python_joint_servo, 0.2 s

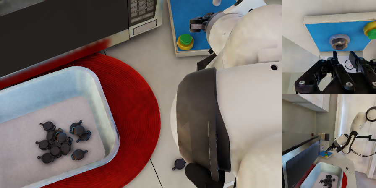R joints -16 64 -11 -94 -20 207 21, 735 -278 87, 68 -23 -70, 31 95 -1, 33. Camera 162 90 954, 45 -14 -88, -31 -95 0
arm.servo_j([-0.280, 1.126, -0.188, -1.642, -0.341, 3.605, 0.363])
arm.gripper.move(0.033)

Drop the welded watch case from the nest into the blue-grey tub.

arm.servo_j([-0.325, 1.192, -0.144, -1.516, -0.368, 3.533, 0.367])
